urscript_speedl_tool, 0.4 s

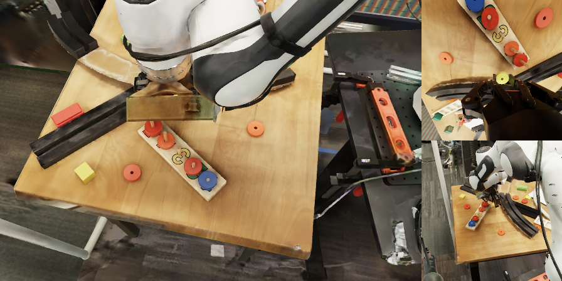R -72 577 381, 0 99 16, -100 0 -1, 37. Camera 634, 0 89 45, 100 0 0

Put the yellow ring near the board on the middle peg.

speedl(in_tool([0.136, 0.006, -0.088, -0.03, -0.48, -0.72]), a=5)
rq_move(255)
